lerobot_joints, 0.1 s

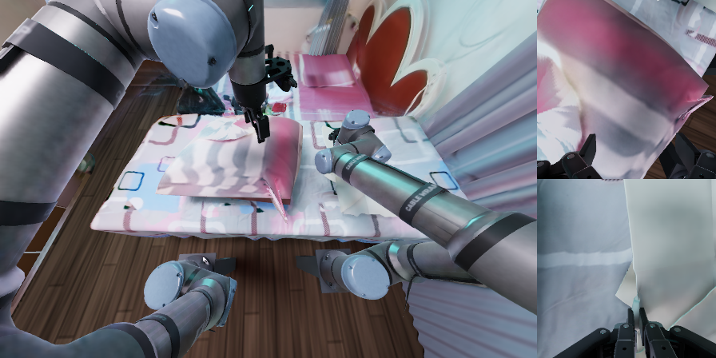R joints -74 -92 -122 -59 81 19, 459 -356 100, -1 -16 -99, -5 -99 16, 9. L joints -108 -88 -80 -101 89 47, 410 28 407, 1 -3 -100, -90 -43 0, 88. Camera 75 3 759, 44 -3 -90, -3 -100 2
{"right_j1.pos": -74.1, "right_j2.pos": -92.3, "right_j3.pos": -122.0, "right_j4.pos": -58.7, "right_j5.pos": 81.2, "right_j6.pos": 18.8, "right_grip.pos": 11, "left_j1.pos": -107.9, "left_j2.pos": -88.1, "left_j3.pos": -80.1, "left_j4.pos": -100.8, "left_j5.pos": 88.7, "left_j6.pos": 46.8, "left_grip.pos": 100}

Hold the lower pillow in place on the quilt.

{"right_j1.pos": -73.3, "right_j2.pos": -98.0, "right_j3.pos": -126.1, "right_j4.pos": -48.8, "right_j5.pos": 82.4, "right_j6.pos": 19.4, "right_grip.pos": 0, "left_j1.pos": -107.9, "left_j2.pos": -88.2, "left_j3.pos": -80.1, "left_j4.pos": -100.7, "left_j5.pos": 88.8, "left_j6.pos": 46.8, "left_grip.pos": 100}
